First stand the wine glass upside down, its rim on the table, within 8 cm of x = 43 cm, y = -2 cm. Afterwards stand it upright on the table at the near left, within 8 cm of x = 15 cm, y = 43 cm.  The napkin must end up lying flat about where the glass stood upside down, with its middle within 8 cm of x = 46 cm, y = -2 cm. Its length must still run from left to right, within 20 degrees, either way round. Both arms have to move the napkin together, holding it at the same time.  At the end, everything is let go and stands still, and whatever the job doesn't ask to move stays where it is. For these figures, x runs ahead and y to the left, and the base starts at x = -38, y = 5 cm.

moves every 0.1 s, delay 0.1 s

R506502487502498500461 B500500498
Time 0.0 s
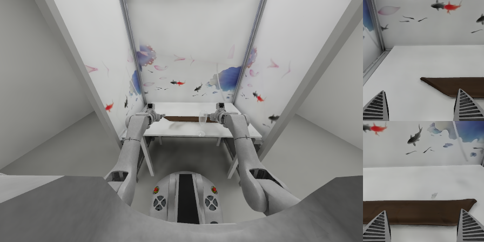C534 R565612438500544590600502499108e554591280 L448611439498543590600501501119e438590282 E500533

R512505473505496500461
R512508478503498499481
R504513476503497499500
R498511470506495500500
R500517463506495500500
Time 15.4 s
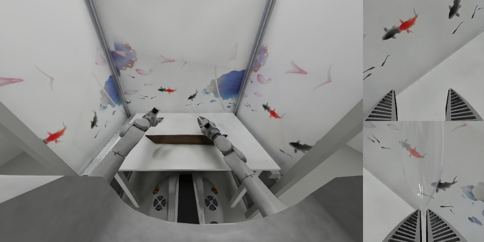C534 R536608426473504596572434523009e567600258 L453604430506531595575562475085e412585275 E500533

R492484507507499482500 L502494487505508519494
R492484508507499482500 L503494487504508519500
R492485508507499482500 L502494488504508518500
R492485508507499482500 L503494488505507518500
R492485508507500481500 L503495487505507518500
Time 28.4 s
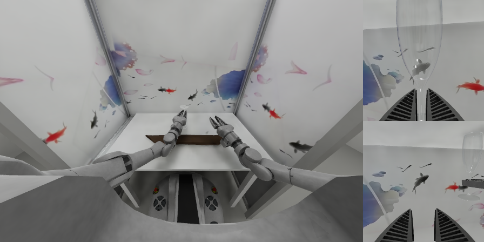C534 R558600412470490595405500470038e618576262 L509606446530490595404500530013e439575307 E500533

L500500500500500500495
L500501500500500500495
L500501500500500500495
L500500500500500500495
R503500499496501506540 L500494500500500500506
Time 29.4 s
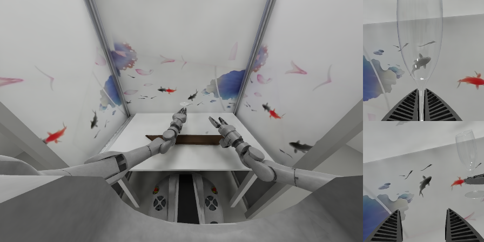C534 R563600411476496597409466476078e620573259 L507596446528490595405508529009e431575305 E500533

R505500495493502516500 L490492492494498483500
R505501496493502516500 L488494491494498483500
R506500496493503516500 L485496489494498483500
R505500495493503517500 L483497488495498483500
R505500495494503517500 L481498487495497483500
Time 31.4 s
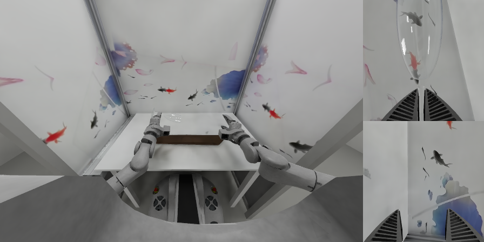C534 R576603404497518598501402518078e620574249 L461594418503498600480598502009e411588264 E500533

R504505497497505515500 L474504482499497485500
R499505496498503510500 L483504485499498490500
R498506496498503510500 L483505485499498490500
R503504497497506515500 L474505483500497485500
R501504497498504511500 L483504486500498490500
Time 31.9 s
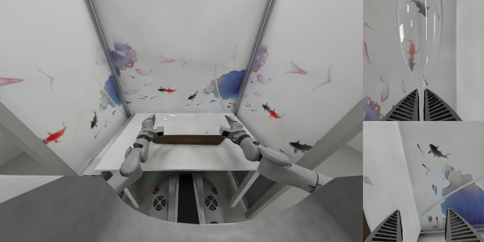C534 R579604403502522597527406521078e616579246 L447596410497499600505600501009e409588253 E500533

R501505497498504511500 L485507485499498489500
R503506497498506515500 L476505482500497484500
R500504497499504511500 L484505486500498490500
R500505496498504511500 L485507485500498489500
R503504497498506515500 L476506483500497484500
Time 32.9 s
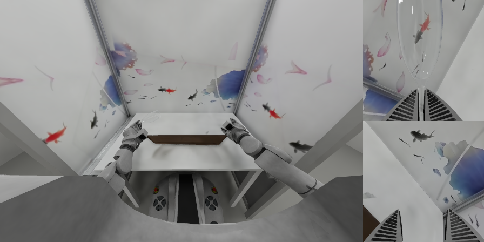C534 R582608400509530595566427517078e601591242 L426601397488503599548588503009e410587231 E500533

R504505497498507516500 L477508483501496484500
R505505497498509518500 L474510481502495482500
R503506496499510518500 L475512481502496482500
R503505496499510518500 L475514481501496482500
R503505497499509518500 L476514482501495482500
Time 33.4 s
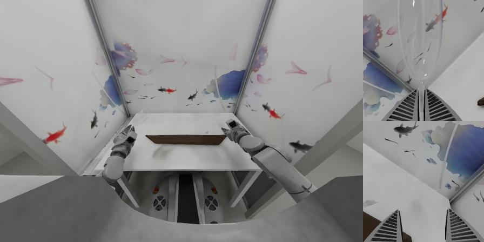C534 R585611399513535593585448507078e589596241 L413605389482504598571570510009e414587222 E500533

R503505498500510518500 L477514483502495482500
R503505499500510518500 L478515484503495482500
R501507500500510517500 L479516485503495482500
R500508501500510516500 L480516486503495482500
R498512502500509516500 L483517487503495482500
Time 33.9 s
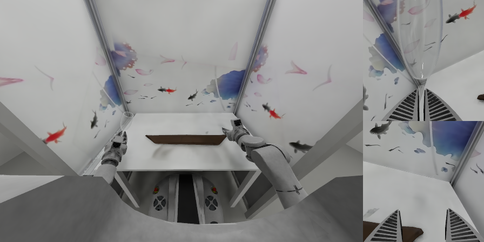C534 R587615397518541590597476492078e572600242 L401612382475506597589542520009e421588216 E500533

R499513503501509515500 L484517488503495482500
R498512503501510515500 L486518490504495482500
R498511504501510516500 L488519491504495482500
R497511504502510516500 L490520493504495482500
R498510504502510515500 L492521495505495483500
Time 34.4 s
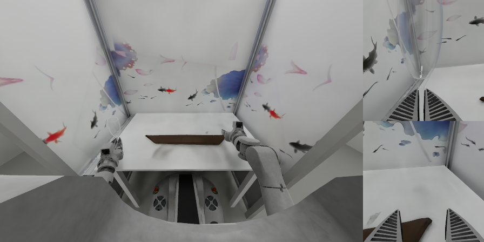C534 R587623397522546586597502474078e555600245 L393621376469509594595509531009e428590214 E500533

R497505504501506509500 L497513497503497490500
R497502504501504507500 L499512499501499497500
R499503503501505507500 L500513500
R499503503501505506500 L500514500
R498501504502504505500 L501511501
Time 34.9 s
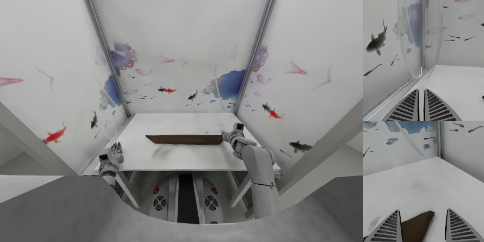C534 R587627397524549584592516465078e546599248 L391630375466510594594500534009e431592216 E500533

R499500504502503505500e500500502 L502509501
R500500503501502503500e505501501 L503506501
R503501502501503503500 L503502501
R500502503501504505500 L504500502
R499503503501505507500 L504500502
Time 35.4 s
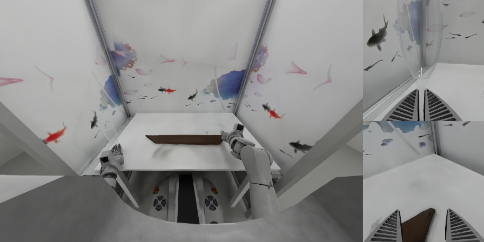C534 R587629397525550583589522460078e545598248 L391632375466510594594500534009e431592217 E500533

R499503504502505507500e498499503 L504500501
R499502503502504505500e504501501 L503500501
R501500502 L502500501
R497499502
R497499502
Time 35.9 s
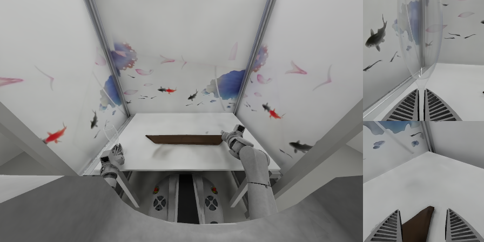C534 R587630398526550582585528456078e543598249 L392632375467510594594500533009e431592217 E500533

R497499502
R497498502
R498498501
R499499501
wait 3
L500502500
L500505500
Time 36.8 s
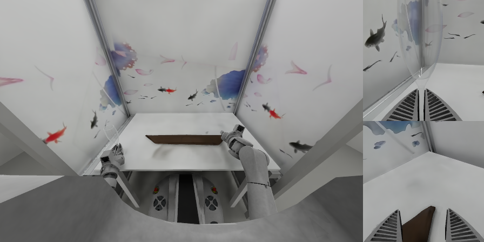C534 R587630398526550583585529456078e543598249 L392632376467510594594500533009e431592217 E500533

L500505500
L500505500
L500506499
L500507499
L500507499499501500532
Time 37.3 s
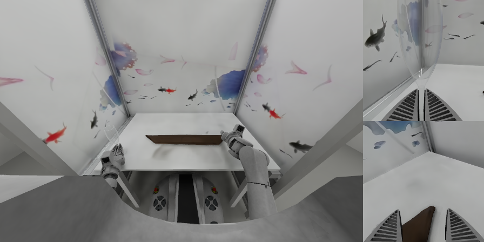C534 R587630398526550583585529456078e543598249 L392632376467508594594500533009e432593218 E500533

L500507499498501500532
L499503499499500500518
L499502499
L498502499
L498502499
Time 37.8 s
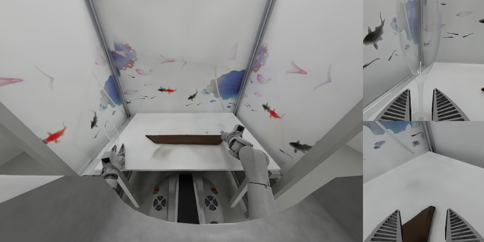C534 R587630398526550583585529456078e543598249 L392634376468509594595500532039e432592216 E500533

L499501499
L504500485
L509498471
L509497472
L514496474
L520493472
L515495480
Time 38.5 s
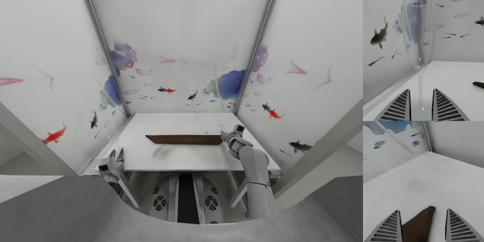C534 R587630398526550583585529456078e543598249 L399632362468510594595500532039e436588206 E500533

L519495489498499496540
L530491495496499492540
L525493496496499493523
L524494500496499494506
L530494506495499493500
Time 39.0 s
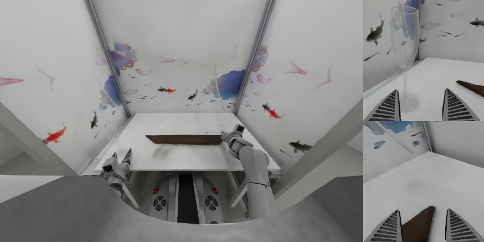C534 R587630398526550583585529456078e543598249 L411630360468518593594493533079e441586201 E500533

L528493508496499493500
L524494514495499493500
L524496522495498492500e502513519
L518494521497499494500e498512519
L514495525497499495500
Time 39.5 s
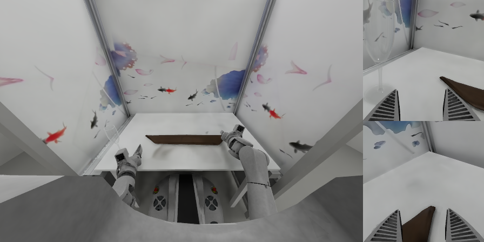C534 R587630398526550583585529456078e543598249 L424628367470531590592484536080e445589206 E500533

L513498531496498493500
L513497533497499493500
L512496534497499493500e500517541
L511498535496498493500e499516545
L510498534496499495500
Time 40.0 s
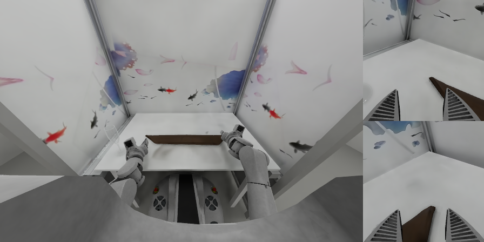C534 R587630398526550583585529456078e543598249 L430630382471542586588477541080e447596222 E500533

L507497523498499497500
L505497519499499497500
L505500518498499496500e497505524
L504500517498498496500e495504524
L502498514
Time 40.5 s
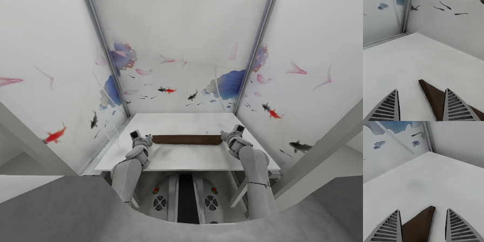C534 R587630398526550583585529456078e543598249 L433630392472547584586473544080e448600236 E500533

L504498512499500499500
L504500510499500498500
L503500508
L502500507499499498500e493501511
L502500507e491501512
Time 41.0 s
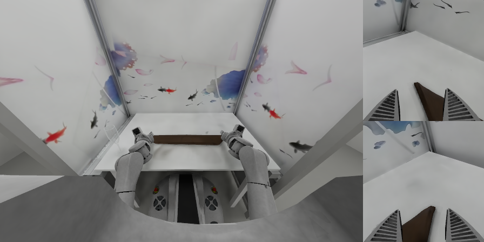C534 R587630398526550583585529456078e543598249 L434631396473550582585471545080e448601242 E500533

L501498508
L502498506500500499500
L501498503
hold
hold
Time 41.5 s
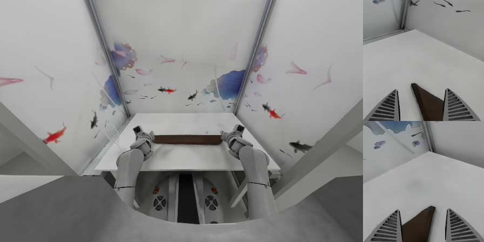C534 R587630398526550583585529456078e543598250 L435630398474550582585471545080e447601246 E500533

hold
R501504504497505504490 L498504506497495496490
R503509507494509508490 L496509512494490493490
R501505506496506506481e492496522 L501504511496494495481e509500524
R498500503499502502481e506502506 L504498507500499498481e498500510
R503505504496505503486 L497502508498495497486
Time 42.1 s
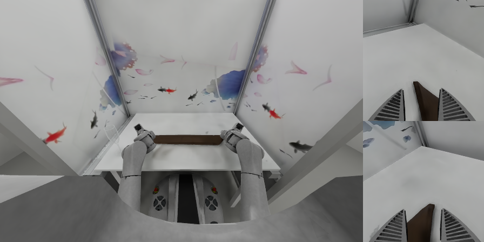C534 R587632400528556578579532448050e538595259 L434633400470556577578469553051e453601255 E500533

R505510507494510506500 L496508512495490493500
R502509510494512509500 L498508517494489491500
R501509510494512510500e491487534 L501507518495489491500
R499508508497506506500e502496518 L503506513498494494500
R504508504 L503506507
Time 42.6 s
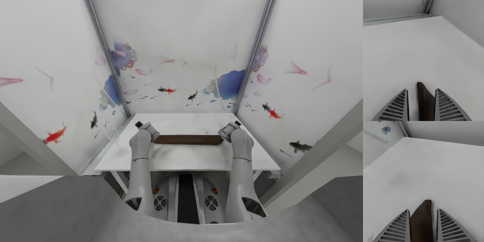C534 R587637404533567567565535433046e535592269 L432638406466567566564466568046e458599266 E500533

R504510499500501500494 L500507502500500500494
R503509498499501500494 L500506501500500500494
R502509498499501500488 L499505501500500500488e491501499
R502508499500500500491e510506495 L499505502501499500491e490501499
R502506499500500499488e511506495 L497505501500499501488
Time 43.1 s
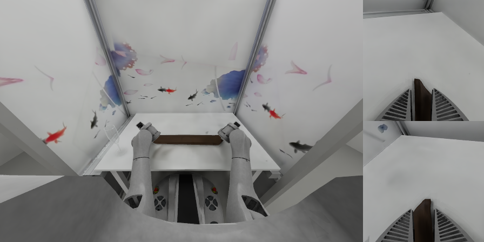C534 R587640405532567567564537433030e536592269 L433641407466567566564465568030e458598267 E500533

R504508497499501499491 L499505500500500501492
R502507497499500500487 L500503500500500500488
R501506497499500500491 L499503500500500500491
R501506497499500500487 L499502501500500500487
R500505497499500500489 L500501501501500500488
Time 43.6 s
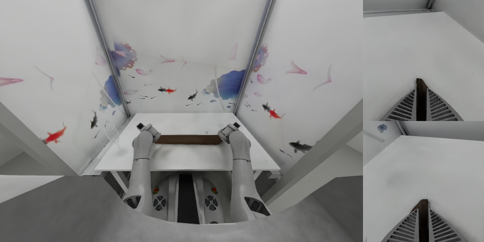C534 R588642405533567567565535432008e539593269 L432643406465567566564466569009e457599267 E500533

R500504498500500500492 L501501501501500500491
R501503498500500500495 L500501500500500500492
R501503497499500500495 L500500500500500500495
R500502498
R500496501 L500495503
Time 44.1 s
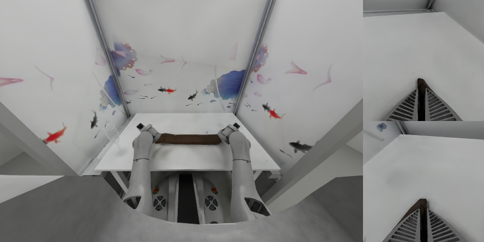C534 R588642404533567566565535432008e539593270 L432643407465567566564465569009e457598268 E500533

R501489504 L500488505
R500481511e503497513 L500482510
R501476516e503495519 L500477515
R501483513 L500484511
R500492506 L500494505
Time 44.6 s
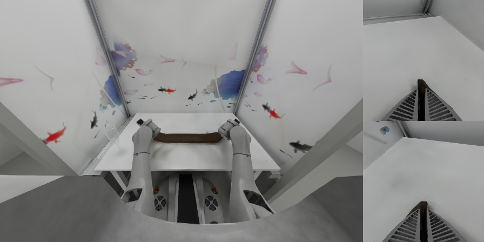C534 R588636408533567566565535432008e539592273 L432636411465567566564465569009e457597272 E500533

R501498501
R501499501
R501499501
R501498501
hold
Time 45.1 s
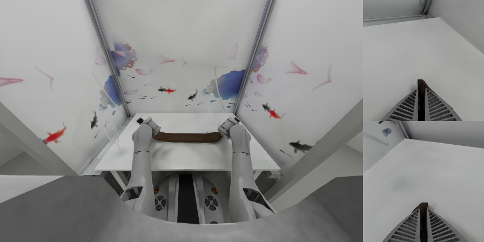C534 R588635408533567566565535432008e539592274 L432636411465567566564465569009e457597273 E500533

hold
hold
hold
hold
R499501515 L499500515
R497501530 L497501529
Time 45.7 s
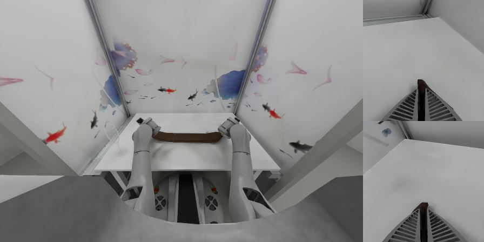C534 R588636410533568566565535432008e540591276 L432637413466568565564466569009e456596275 E500533

R499498525 L497497525
R499496526 L496496526
R499499533 L494498533
R499497526 L495497526
R500496526 L496496527
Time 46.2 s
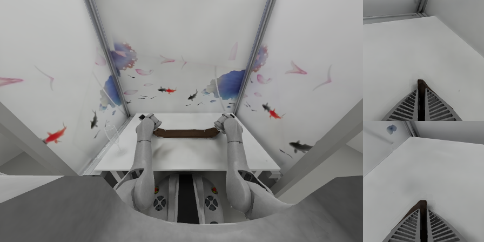C534 R586637424533568566565535432008e541586287 L431637426466568565564465569009e454591287 E500533

R500499532 L494498533
R500497525 L494496525
R501497526 L494496526
R501501533 L494501533
R501498525 L495498525
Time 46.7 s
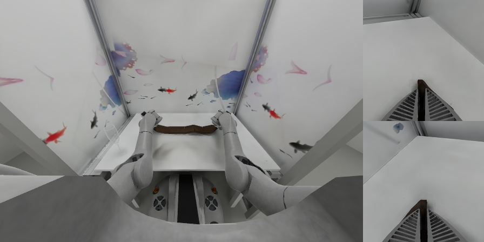C534 R584638438533568566565535432008e543578299 L430639440466568565564465569009e450582300 E500533

R503500523 L495499523
R503506527 L495505528
R503506527 L495506528
R504504525 L495503525
R504500515501500499527 L496501514501500501527
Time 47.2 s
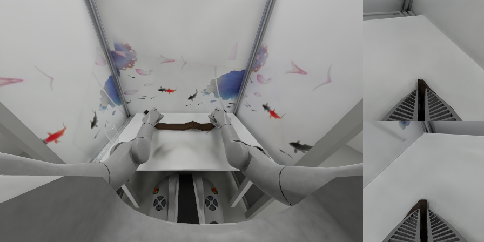C534 R584642449532568566565535432008e545571308 L430642451466567566563465569009e448573309 E500533

R504496506501500499527 L497498505501500501527
R504498501501501499518 L497498502501500501518
R503499501 L496499500500500501505
R502500501 L496500500
L496500500
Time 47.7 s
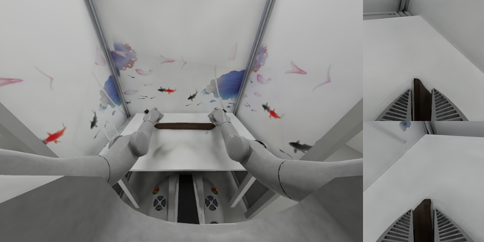C534 R585642450533567566564535432033e546569310 L430642453466567566564465568034e447571311 E500533

R501499501 L498500500
R497483493 L502484492
R494468486 L507468486
R488461484499499501540 L514458487500501499540
R486457487499499501540 L515454490500501499540
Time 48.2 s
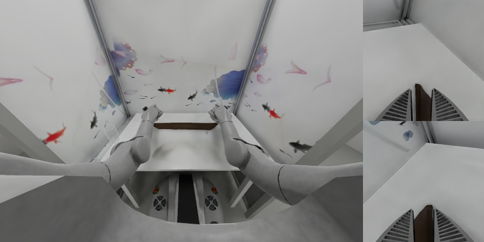C534 R582626443534567566564535431053e541568305 L428628446465567566564466569052e446572306 E500533

R491474493500499500527 L511470496500501499528
R494495497500499500510 L508491499500501499511
R496505497499499500505 L504500500500500500505
R497504498 L503500501
R497504498 L503500500
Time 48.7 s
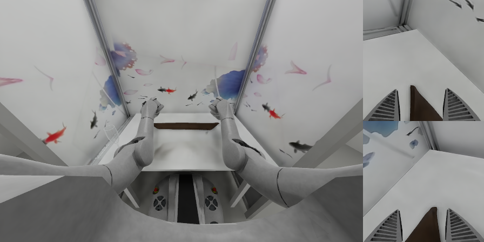C534 R582622445534566567564536432078e542571306 L432623447465567566564466569080e452576307 E500533

R497504498 L503499500
R498502499 L502499501
hold
hold
hold
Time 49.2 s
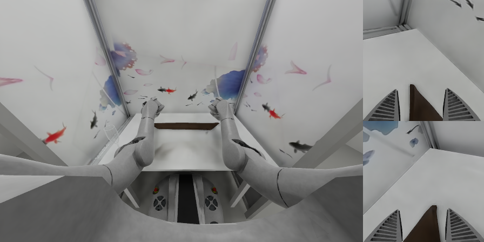C534 R582622445533567567565536432078e542572305 L433623447465567566564466569080e452576307 E500533

hold
hold
hold
hold
hold
